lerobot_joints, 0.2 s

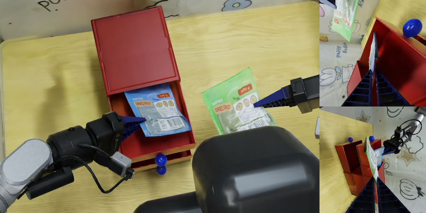R joints -63 -106 85 -116 2 -53 -116, 261 -165 303, -2 91 -41, 9 41 91, 8. L joints -17 89 -40 -127 -30 -23 73, 295 99 236, 20 -88 -44, -45 32 -84, 10. Camera 48 109 1266, 26 -6 -96, -21 -98 0
{"right_j1.pos": -63.0, "right_j2.pos": -106.3, "right_j3.pos": 85.3, "right_j4.pos": -116.4, "right_j5.pos": 1.8, "right_j6.pos": -53.4, "right_j7.pos": -115.9, "right_grip.pos": 7, "left_j1.pos": -17.3, "left_j2.pos": 89.2, "left_j3.pos": -39.7, "left_j4.pos": -127.0, "left_j5.pos": -29.9, "left_j6.pos": -23.0, "left_j7.pos": 73.5, "left_grip.pos": 10}

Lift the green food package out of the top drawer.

{"right_j1.pos": -63.0, "right_j2.pos": -106.3, "right_j3.pos": 85.3, "right_j4.pos": -116.4, "right_j5.pos": 1.8, "right_j6.pos": -53.4, "right_j7.pos": -115.9, "right_grip.pos": 0, "left_j1.pos": -34.2, "left_j2.pos": 93.1, "left_j3.pos": -54.2, "left_j4.pos": -130.5, "left_j5.pos": -41.1, "left_j6.pos": -17.5, "left_j7.pos": 52.3, "left_grip.pos": 29}
